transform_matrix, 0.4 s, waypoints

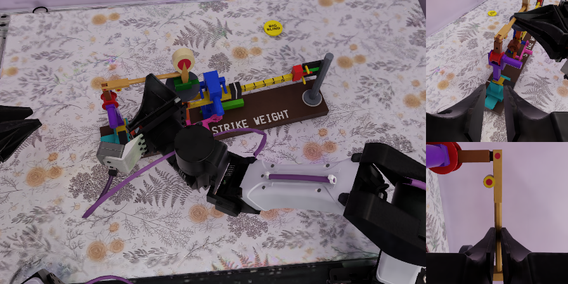R 339 106 235, 80 59 3, 0 -4 100, 8. L 266 291 277, 59 -80 -9, -80 -59 1, 20. Camera -47 19 813, 42 -2 -91, -7 -100 -1
right matrix: -0.595 -0.002 0.804 0.339 0.803 -0.041 0.595 0.106 0.032 0.999 0.026 0.235; gripper: 0.008
left matrix: 0.060 -0.804 0.591 0.266 -0.063 -0.594 -0.802 0.291 0.996 0.011 -0.086 0.277; gripper: 0.020

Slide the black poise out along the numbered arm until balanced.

right matrix: -0.598 -0.001 0.802 0.339 0.801 -0.044 0.597 0.106 0.035 0.999 0.027 0.235; gripper: 0.057
left matrix: 0.064 -0.805 0.590 0.267 -0.062 -0.593 -0.803 0.292 0.996 0.015 -0.088 0.277
